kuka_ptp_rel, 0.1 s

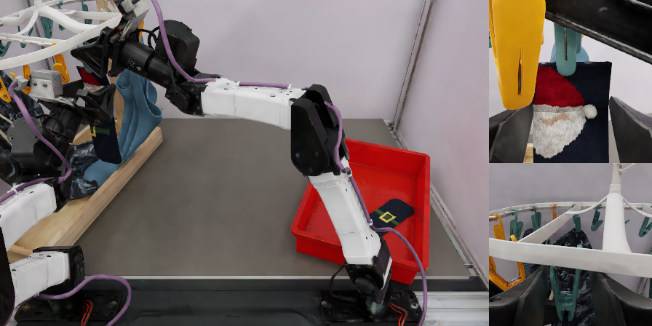R joints 61 120 115 27 -13 -1, 285 266 447, 25 89 37, 95 -30 7, 39. L joints 3 39 20 54 17 -11, 283 264 367, 81 -25 54, -29 -96 0, 69. Camera -462 -50 712, 81 0 -59, 0 -100 0

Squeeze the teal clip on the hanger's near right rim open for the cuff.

R: GRIP(37.6)
L: PTP_REL {A1 -0.24, A2 -0.25, A3 -0.02, A4 -0.19, A5 -0.19, A6 0.15}
L: GRIP(83.6)
